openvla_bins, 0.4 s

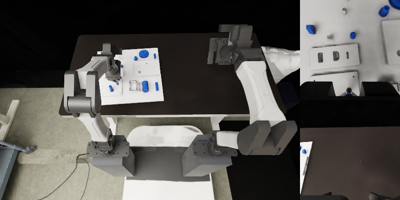R 297 -178 785, 0 -37 93, 100 -1 0, 73. L -182 -103 967, 3 4 100, 100 2 -3, 10. Camera 848, -2 -47 -88

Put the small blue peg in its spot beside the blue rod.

128 128 128 128 128 128 250 128 128 128 127 128 128 0
